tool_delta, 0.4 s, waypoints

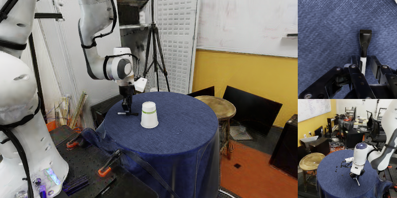R -127 457 761, 0 100 0, -12 0 -99, 28. Camera 475, -2 45 89, 100 3 0

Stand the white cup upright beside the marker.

R518512430501488509550
